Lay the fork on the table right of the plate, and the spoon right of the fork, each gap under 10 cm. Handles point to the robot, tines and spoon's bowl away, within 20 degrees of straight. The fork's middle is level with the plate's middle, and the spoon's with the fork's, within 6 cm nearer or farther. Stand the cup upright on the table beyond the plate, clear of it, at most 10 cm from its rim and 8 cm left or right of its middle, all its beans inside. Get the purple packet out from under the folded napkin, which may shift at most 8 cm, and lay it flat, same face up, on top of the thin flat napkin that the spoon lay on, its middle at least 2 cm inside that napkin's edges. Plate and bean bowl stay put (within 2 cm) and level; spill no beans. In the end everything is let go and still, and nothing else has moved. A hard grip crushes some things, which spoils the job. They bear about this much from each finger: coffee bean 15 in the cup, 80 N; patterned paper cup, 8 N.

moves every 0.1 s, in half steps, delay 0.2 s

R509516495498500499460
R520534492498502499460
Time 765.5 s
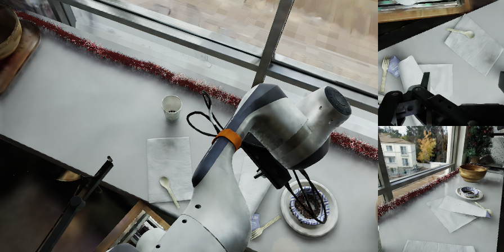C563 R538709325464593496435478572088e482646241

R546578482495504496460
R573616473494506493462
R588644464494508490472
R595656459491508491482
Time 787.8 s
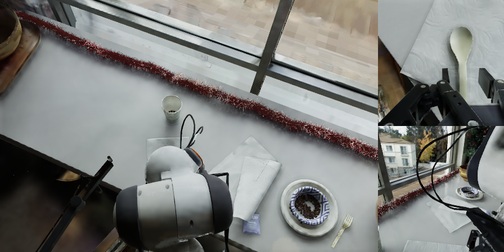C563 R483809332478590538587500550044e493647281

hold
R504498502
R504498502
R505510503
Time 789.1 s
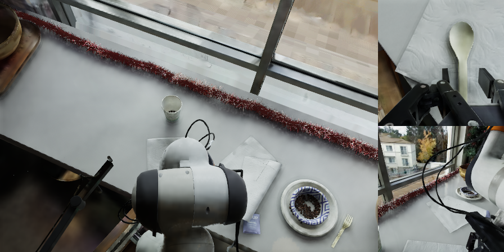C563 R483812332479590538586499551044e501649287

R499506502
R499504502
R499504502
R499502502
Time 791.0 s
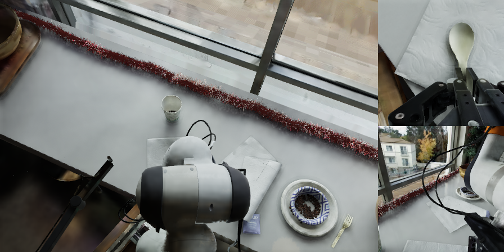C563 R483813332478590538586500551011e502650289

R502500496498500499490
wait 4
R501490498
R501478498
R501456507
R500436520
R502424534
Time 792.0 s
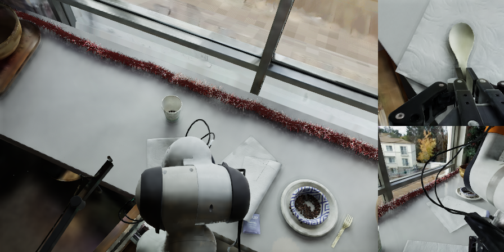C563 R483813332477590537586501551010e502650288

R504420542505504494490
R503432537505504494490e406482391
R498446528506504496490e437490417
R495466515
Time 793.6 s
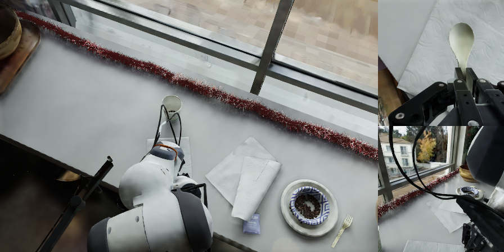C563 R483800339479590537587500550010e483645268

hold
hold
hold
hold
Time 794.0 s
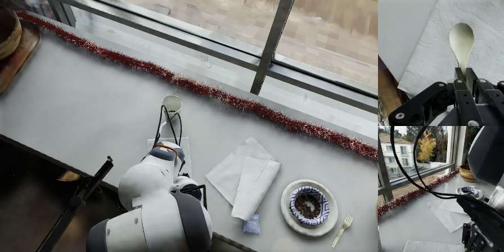C563 R483799339478590538586500550010e483645268

R518496509500502500490
R534492516500506500490
R578480537500516500490
R614470554500524500490
R647464563502532501490
R664460564502536501490
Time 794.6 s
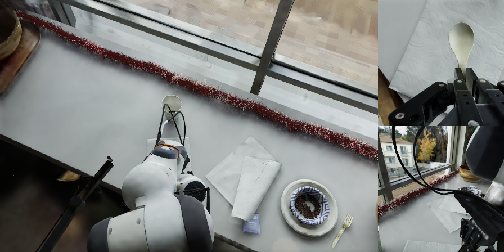C563 R487799341479590537587500549010e484645267

R674464543504538502490
R680470521502540501490
R679478483502540501490
R675484457501538503490
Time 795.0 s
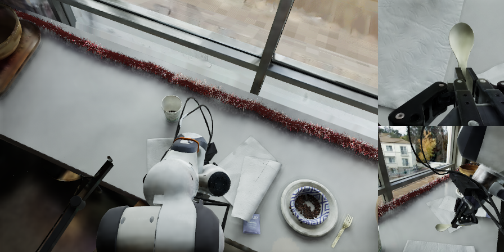C563 R513792348487590541595499532010e488644267

R669490434503538504490
R666492417504536502490
R661494408502536501490
R658496404503532499490
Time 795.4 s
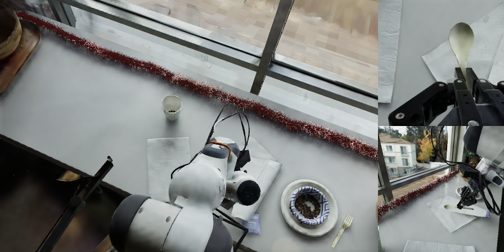C563 R540790341495590542599500512010e492644267

R658496404503532499490
R662496406503532499490
R665498408503530499490
R668504407500530500490
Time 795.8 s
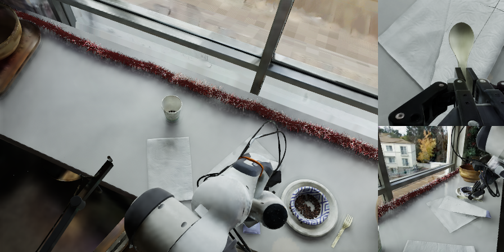C563 R562789326503590543600500493010e497644265

R672512407499532502490
R674516408499534502490
R679522412499534502490
R684526415499534502490
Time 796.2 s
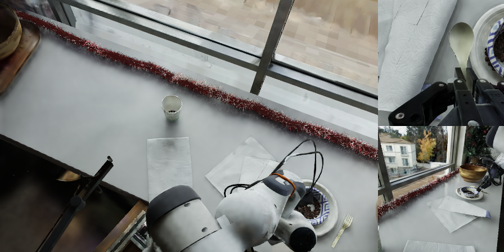C563 R585787311511590543597499477010e504644264

R691532420500534504490
R695538424500534504490
R699544430498534504490
R699548435499534502490
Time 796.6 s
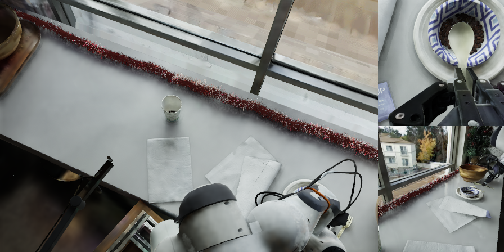C563 R609786298519589541592499460010e516647265

R698558441499534502490
R700566442499532502490
R672606451499524502490e654612531
R646646458499518502490e654630529
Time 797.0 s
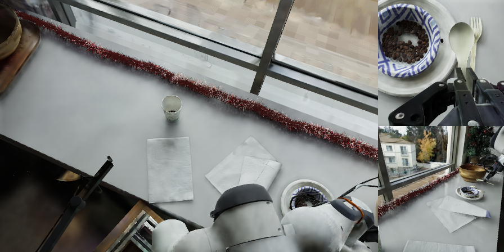C563 R635788289525589537583499445010e533654267

R601650473499510502490
R569636486
R547600494
R536566495
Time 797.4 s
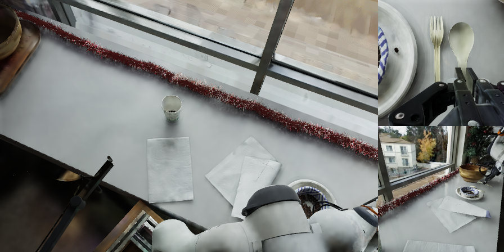C563 R650800283527590534578501437010e548665270

R531538495501500494490
R525524494501500494490
R521520492501500494520
R519520493501500494520
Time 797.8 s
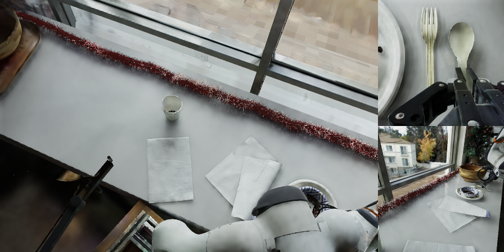C563 R654811283525591534577502437010e555673272

R516522494500500496520
R514524493500500496510
R514522493
R512518493
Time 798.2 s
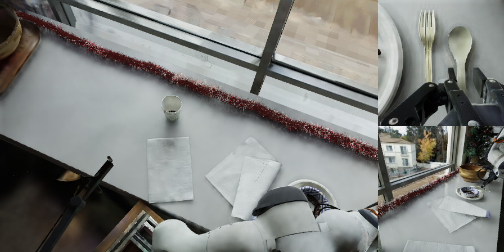C563 R655811283526590535577502436030e555673271

R509510495
R505504498
hold
R499496502
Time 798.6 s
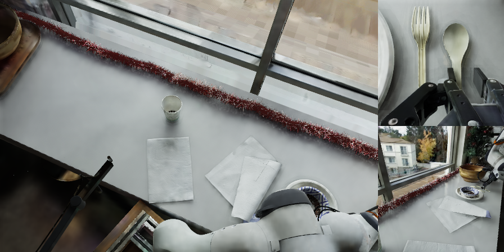C563 R656814282527590535577501436030e557675271

R497496501
R496496500
R496496500
R496496500
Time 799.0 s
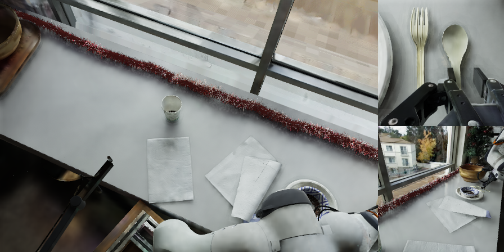C563 R657814282528590534577500436030e557676271

R496496500
R496496500
R496496500
R496496500
R496496500
R496496500
R496496500
R496496500
R496498500
R496500500
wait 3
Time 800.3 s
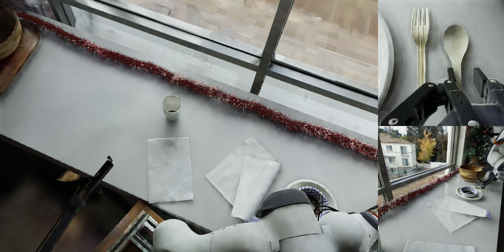C563 R656813282528590534577500436030e557675271

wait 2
R501482498
R501464498
R486422502499492502470
R466386506499482506470
R410392517497456516473
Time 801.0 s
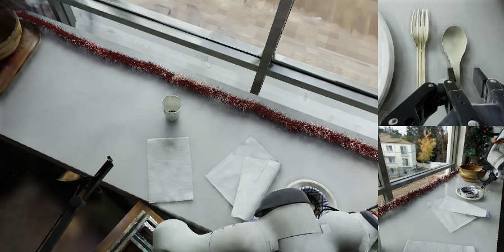C563 R657811282528590534577499437029e555673271

R360410524493434523483
R320446525488420530493
R302474526483412532500
R300494525480406528500
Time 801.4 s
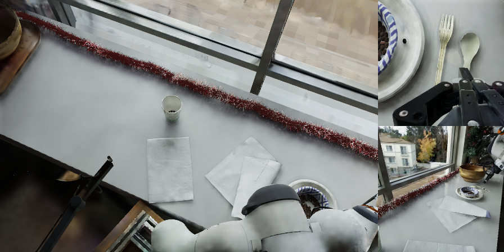C563 R647797285516592536590502456000e546664270

R303502524477404525500
R306504521475404521500
R308502518474404518500
R312502515471404515500
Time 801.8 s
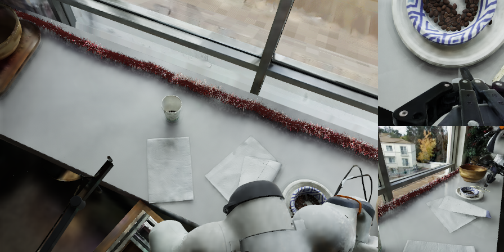C563 R619796290487596526599513499000e536656270

R317502513470404512500
R333516512470410508500
R350528509471414504500
R386540503475428501500
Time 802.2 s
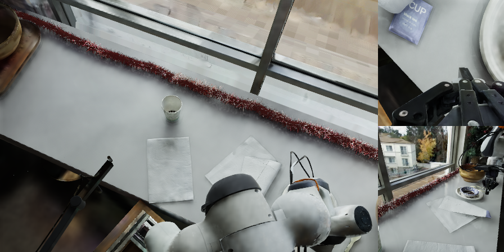C563 R591798294473596501587524543000e527652272

R418548501479442497500
R453540497486460496500
R478532496489472495500
R500520496494486495500
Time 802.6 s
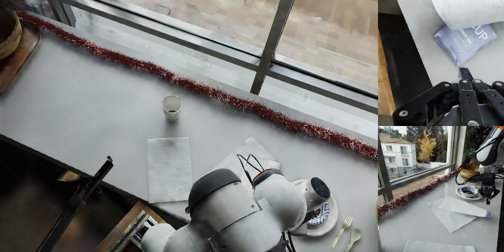C563 R571804296474594479565533568000e521650274

R512514497495492496500
R516510499497496496500
R518510500
R516510499
